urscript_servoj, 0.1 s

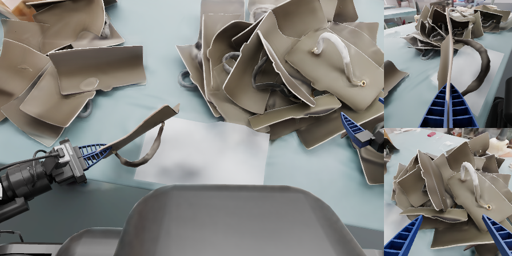R joints 38 -59 -33 -117 77 -40 46, 345 -415 250, 77 31 -56, 38 -93 0, 102. L joints 25 39 14 -103 -62 -68 9, 257 232 160, 46 -83 -31, -87 -49 1, 2. Camera 130 1 893, 25 0 -97, 2 -100 0
servoj([0.6640, -1.0279, -0.5819, -2.0506, 1.3434, -0.6925, 0.8062]) # right
rq_move(0) # right
servoj([0.4383, 0.6817, 0.2357, -1.7925, -1.0786, -1.1795, 0.1491]) # left
rq_move(249) # left

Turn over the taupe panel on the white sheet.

servoj([0.4603, 0.7196, 0.2447, -1.7392, -0.9856, -1.1801, -0.0763]) # left
rq_move(255) # left
